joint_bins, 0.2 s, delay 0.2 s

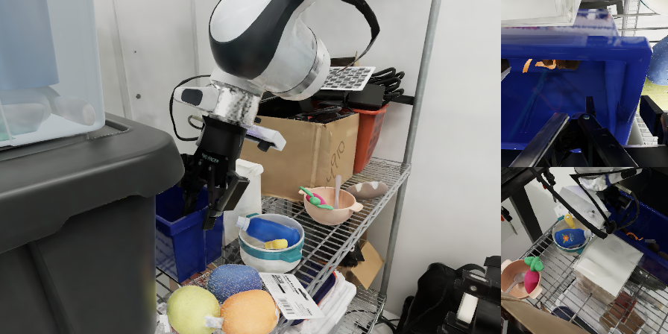R joints -27 55 36 -89 -8 139 -92, 715 91 123, 5 38 -92, -100 -3 -7, 50. Camera 350 344 380, 65 -67 -36, -73 -69 -1

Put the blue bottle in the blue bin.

126 112 127 116 130 131 142 144
